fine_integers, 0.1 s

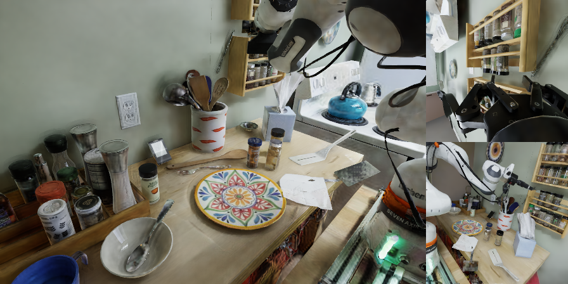R 605 -168 439, 68 -69 -26, 71 71 -1, 69. Camera 24 616 467, 64 -62 -46, -69 -73 3
60458,-16833,43894,7065,17288,-5603,6891

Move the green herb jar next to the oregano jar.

60631,-16757,44570,7287,16777,-5662,6927
